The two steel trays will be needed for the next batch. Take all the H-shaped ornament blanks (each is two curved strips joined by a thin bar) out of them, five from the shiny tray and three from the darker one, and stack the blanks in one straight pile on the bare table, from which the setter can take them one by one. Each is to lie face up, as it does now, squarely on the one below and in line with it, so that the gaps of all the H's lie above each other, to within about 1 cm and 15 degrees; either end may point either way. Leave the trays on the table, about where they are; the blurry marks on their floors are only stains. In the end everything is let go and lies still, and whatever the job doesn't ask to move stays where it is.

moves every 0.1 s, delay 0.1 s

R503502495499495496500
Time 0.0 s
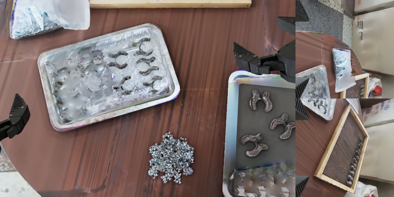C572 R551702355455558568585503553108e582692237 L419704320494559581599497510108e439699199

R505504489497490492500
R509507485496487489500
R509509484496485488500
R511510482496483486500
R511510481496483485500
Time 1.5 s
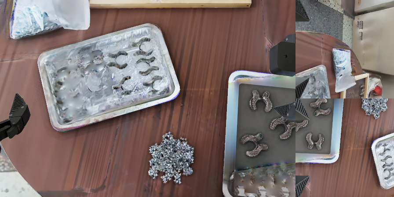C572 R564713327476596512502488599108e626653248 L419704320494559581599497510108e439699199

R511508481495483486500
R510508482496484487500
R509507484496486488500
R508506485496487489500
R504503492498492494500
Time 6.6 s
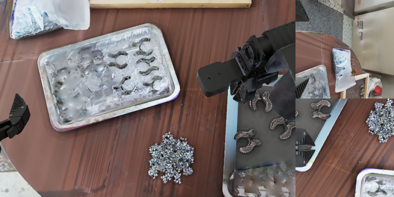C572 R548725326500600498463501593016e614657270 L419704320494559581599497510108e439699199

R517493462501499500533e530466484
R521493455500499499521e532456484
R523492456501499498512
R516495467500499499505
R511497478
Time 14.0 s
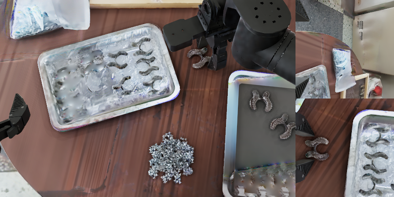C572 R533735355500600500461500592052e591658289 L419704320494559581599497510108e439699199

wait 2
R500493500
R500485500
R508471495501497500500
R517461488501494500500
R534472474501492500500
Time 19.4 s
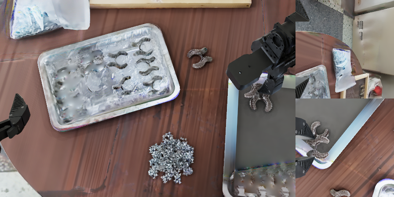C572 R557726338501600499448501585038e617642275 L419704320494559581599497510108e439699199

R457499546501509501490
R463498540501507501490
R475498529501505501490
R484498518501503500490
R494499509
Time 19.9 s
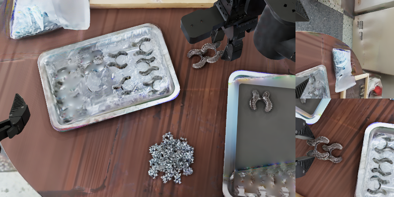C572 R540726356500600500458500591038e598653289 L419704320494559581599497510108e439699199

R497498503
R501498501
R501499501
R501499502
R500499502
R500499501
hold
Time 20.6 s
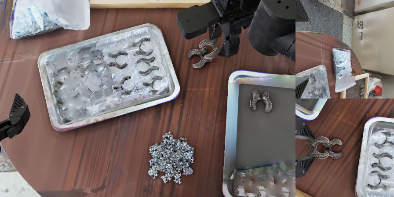C572 R539726358500600501459500591038e595653290 L419704320494559581599497510108e439699199

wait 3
R494502497
R488504495
R483509492
R484512491
R490513494
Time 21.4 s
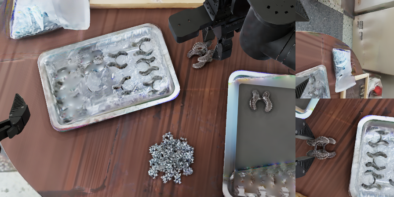C572 R535728356501600501459499591038e593654290 L419704320494559581599497510108e439699199

R496512497e498498502
R501510500e500496502
R502506501
R501503501
hold
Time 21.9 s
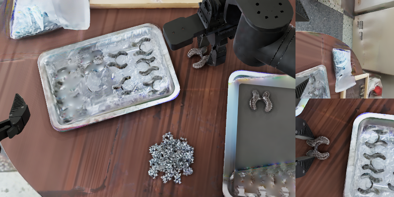C572 R533732355501600501459500591038e592655291 L419704320494559581599497510108e439699199

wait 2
R499501500499500501515
R499501499499500500515
R500500500500500500513
R500499500500500500506
hold
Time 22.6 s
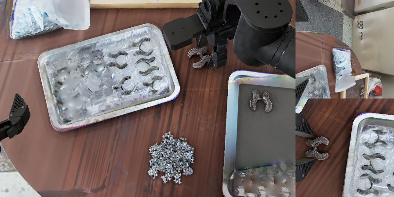C572 R533733355500600500459500591051e592655291 L419704320494559581599497510108e439699199

hold
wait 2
R500497500
R500494500
R500485500500498500500
R501479500501495500500
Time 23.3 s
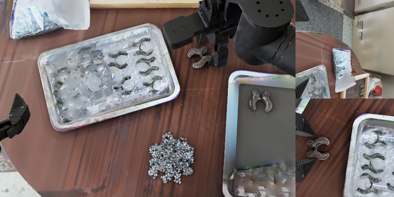C572 R533731354501600500459501591051e593654291 L419704320494559581599497510108e439699199

R509476494501485501500
R519478485500476500500
R531486480501473499500
R534493475501471500500e537475482
R537499472500470500500e534476481
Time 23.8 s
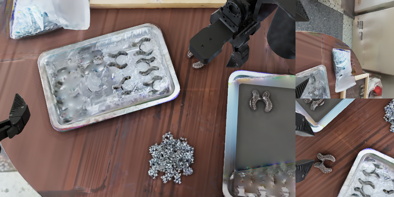C572 R541722348500600501429499571051e604646287 L419704320494559581599497510108e439699199

R538500472500470499500
R534501474500472499500
R533502475499473499500
R527502480499479499500
R522501485500484499500
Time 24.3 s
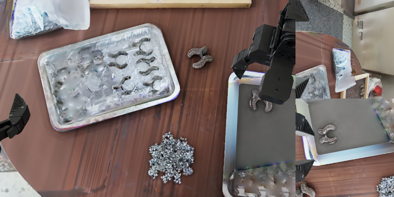C572 R557721335500600500404500526051e617637279 L419704320494559581599497510108e439699199

R513501490500489500500
R509501494500493500500
R504501497500497500500
R502501499
hold
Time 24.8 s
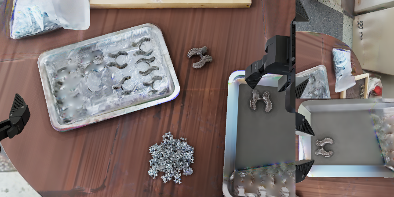C572 R563721331500600500401500512051e619635277 L419704320494559581599497510108e439699199

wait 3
R500508499
R500515500
R500522498
R500524498
R500521498
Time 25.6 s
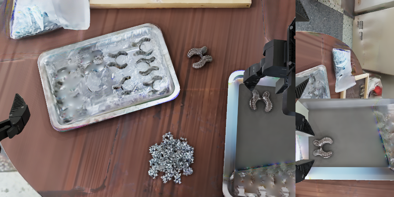C572 R563727332500600501401500512051e618637277 L419704320494559581599497510108e439699199

R499517498
R499512498
R500509498
R500505499
R500502499
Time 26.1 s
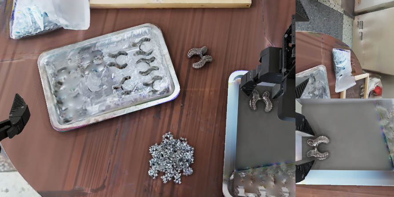C572 R563734331500600500401500512051e617639278 L419704320494559581599497510108e439699199

hold
hold
R499501500500500500460
R499501500500500500460
R500500500500500500460
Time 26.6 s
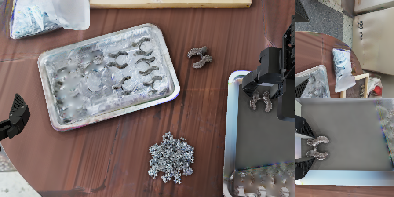C572 R563734331500600500401500512041e617639278 L419704320494559581599497510108e439699199

R500500500500500500462
R500497500500500500462
R500494500500500500462
R500486500500501500490
R500479502500503500490
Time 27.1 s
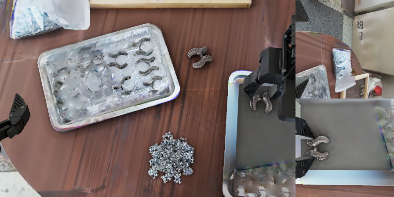C572 R563733330500600500401500512039e617639278 L419704320494559581599497510108e439699199

R492477512501513500490
R485478519501523500490
R476485525501528501490
R472491530501530501490
R469496531500531501490
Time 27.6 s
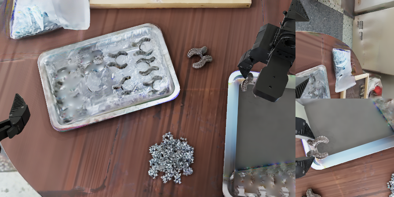C572 R557725339501600500411501547039e616639279 L419704320494559581599497510108e439699199

R468497531500531501490
R470497529501528501490
R472497528501526500490
R478497523500521500490
R481497518500516501490
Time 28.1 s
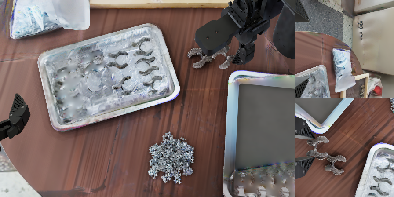C572 R544724353501600500447501585039e603646288 L419704320494559581599497510108e439699199

R489497513501511501490
R492497509501507501490
R496497505500503500490
R498497503
R500498502
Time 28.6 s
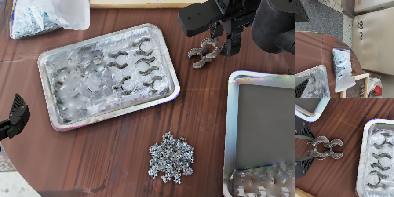C572 R540724357500600500460500591039e597649291 L419704320494559581599497510108e439699199

hold
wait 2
R493501498
R487503495
R483508492
R484511492
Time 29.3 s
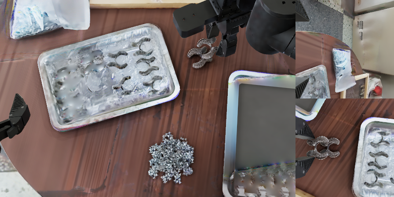C572 R537725357500600500460500592039e595650292 L419704320494559581599497510108e439699199

R490513494
R496512497
R501510499
R500508499e501497501
R499505499e501496501
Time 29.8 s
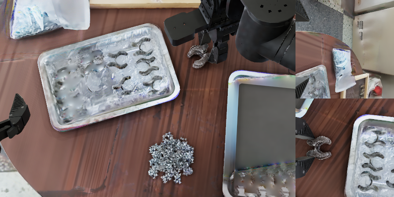C572 R533730355500600500459500591039e593652292 L419704320494559581599497510108e439699199

R502500501
R502500501
hold
hold
hold
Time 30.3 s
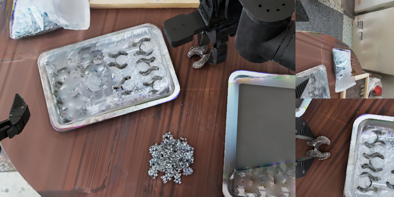C572 R533730355500600500459500591039e593651292 L419704320494559581599497510108e439699199

hold
R501500500500500500540
R501500500500500500540
R500500500500500500540
R499500500500500500540
R500500500500500500535
R500500500500500500525
